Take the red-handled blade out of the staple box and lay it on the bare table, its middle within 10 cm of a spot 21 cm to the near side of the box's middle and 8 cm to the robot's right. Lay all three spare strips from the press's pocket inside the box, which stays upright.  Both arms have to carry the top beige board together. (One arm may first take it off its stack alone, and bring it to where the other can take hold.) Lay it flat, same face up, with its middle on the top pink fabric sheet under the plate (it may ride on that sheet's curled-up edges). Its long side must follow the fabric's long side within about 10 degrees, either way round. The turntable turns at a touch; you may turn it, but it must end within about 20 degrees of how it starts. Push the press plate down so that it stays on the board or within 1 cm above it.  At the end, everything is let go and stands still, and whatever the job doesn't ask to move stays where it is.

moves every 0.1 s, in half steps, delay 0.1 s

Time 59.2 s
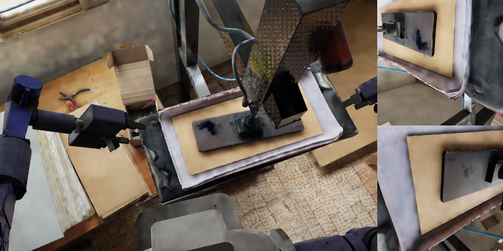C572 R616705331445583487419444482081e691672266 L463702311575565506437575480082e432601243

hold
hold
hold
hold
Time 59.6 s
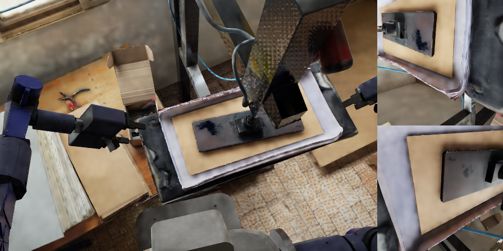C572 R616705331445583487419444482081e691672266 L463702311575565506437575480082e432601243

hold
hold
hold
hold
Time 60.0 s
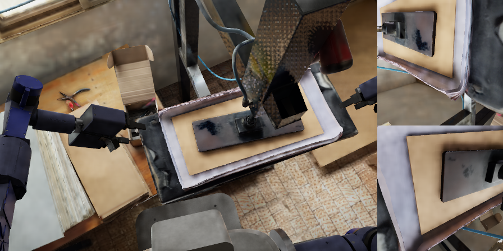C572 R616705331445583487419444482081e691672266 L463702311575565506437575480082e432601243

hold
hold
hold
hold
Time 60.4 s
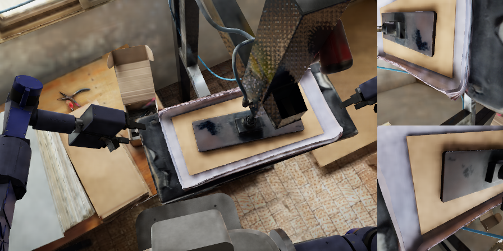C572 R616705331445583487419444482081e691672266 L463702311575565506437575480082e432601243

done
